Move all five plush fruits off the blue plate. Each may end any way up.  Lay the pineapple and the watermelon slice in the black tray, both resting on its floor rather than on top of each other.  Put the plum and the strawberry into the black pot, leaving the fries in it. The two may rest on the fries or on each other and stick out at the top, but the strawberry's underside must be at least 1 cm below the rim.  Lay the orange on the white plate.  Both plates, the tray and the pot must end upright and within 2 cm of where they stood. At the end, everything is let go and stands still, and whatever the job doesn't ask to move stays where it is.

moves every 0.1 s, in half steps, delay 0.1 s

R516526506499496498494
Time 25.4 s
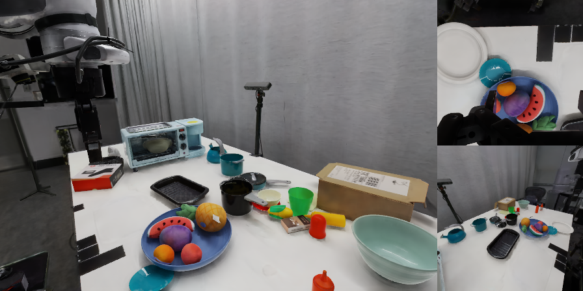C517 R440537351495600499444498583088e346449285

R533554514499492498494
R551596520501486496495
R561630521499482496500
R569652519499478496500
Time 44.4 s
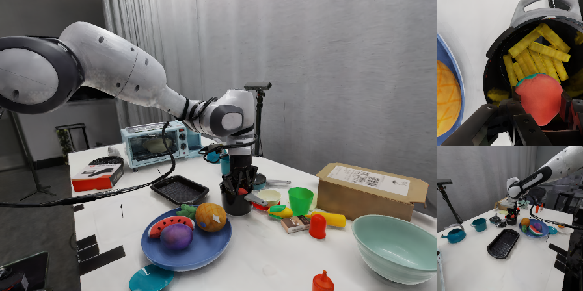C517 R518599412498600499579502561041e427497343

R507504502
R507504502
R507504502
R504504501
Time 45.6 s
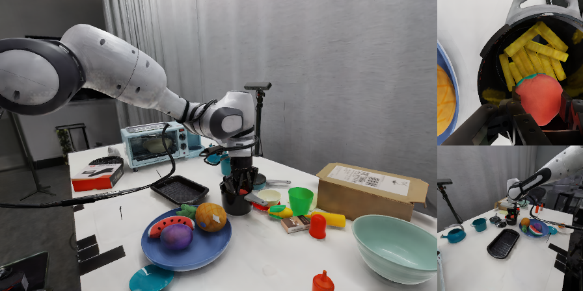C517 R519600412500600499579500561042e427497344

R500498500502500501514
R500498500502500501509
hold
hold
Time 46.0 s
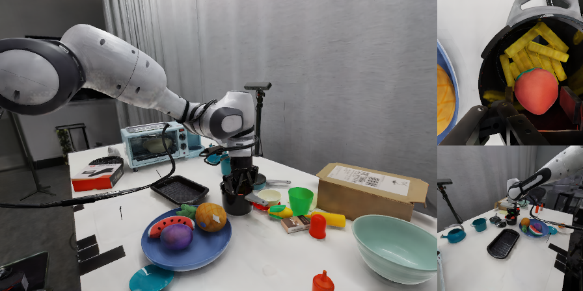C517 R519600412500600499579500561055e427497344

hold
R495466497
R490434494
R487382491
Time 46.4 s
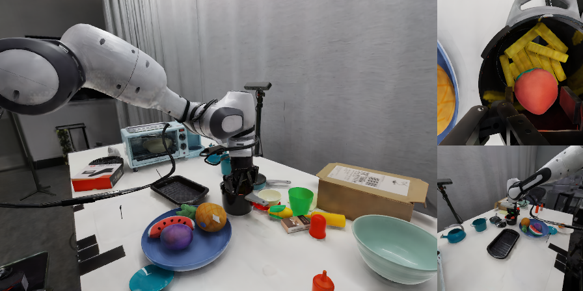C517 R520599412500600500579500561055e427496343

R482342486
R442352453497486503521
R407380421497470503521
R376440392495452505518
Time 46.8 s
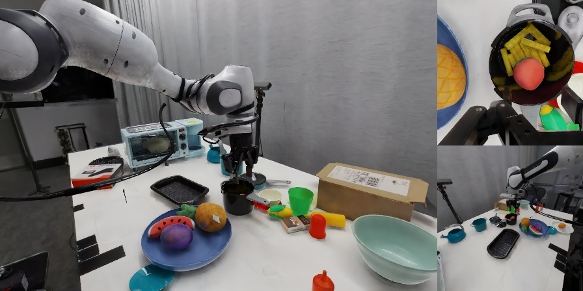C517 R519580411502600502577497564062e423487340

R360484378495438505509
R348516371497428503500
R341528366498422501500
R336532365498420499500
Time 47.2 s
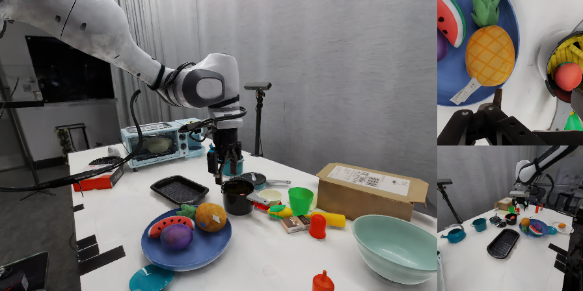C517 R504576397499600501554500584076e413469331

R334530364498420499500
R344530372497426497500
R355528381499430496500
R397514417498452494500
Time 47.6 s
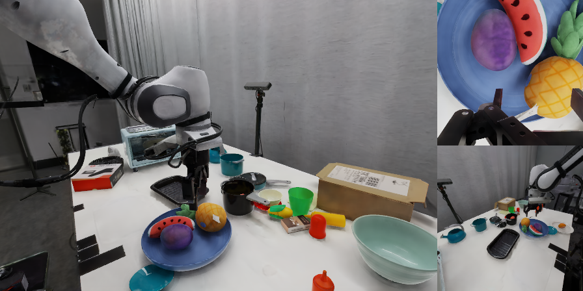C517 R484584379497600501519500598075e402457321

R436500453498472494500
R470488481498486494500
R489484497499490496500
R498486501499494496500
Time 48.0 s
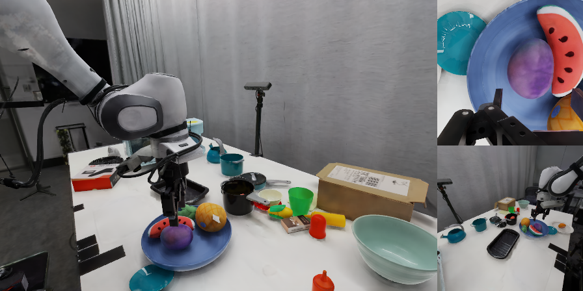C517 R473586371498600500505500600075e394453316

R501488502499494496500
R502490501
R502494499
R501496498
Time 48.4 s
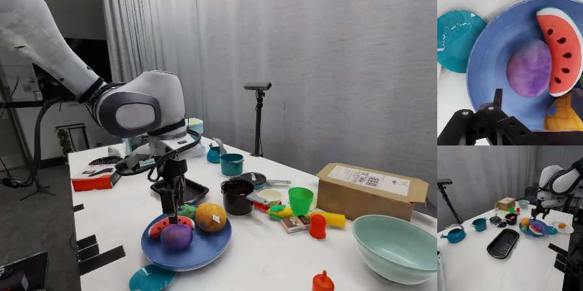C517 R473585371499600500503500600075e393452316

hold
hold
hold
hold
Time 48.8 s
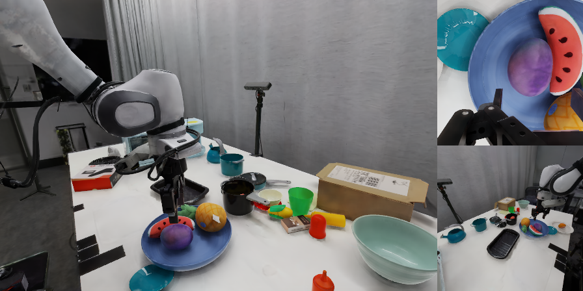C517 R473585371500600500502500600075e393452315

hold
R498526501500512500500
R496550499500522500500
R495576497500526500500
R495596497500526500500
R499592498499518502500
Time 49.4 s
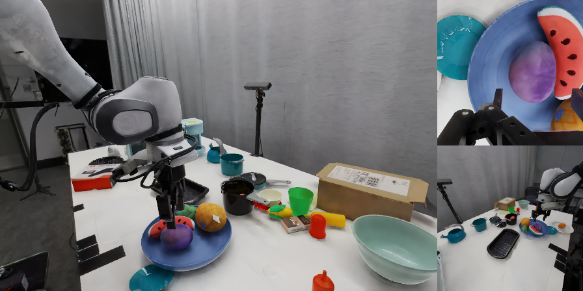C517 R472590370500600500510500599075e395453316

R504582499499512502500
R504568499498506501500
R503558497
R503542497
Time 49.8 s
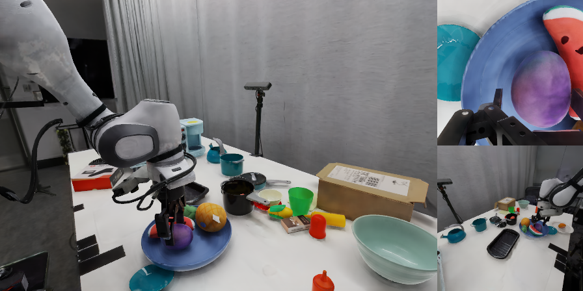C517 R471600370500600500515500599075e400456319

R504528499
R504516501
R506510500
R506510500
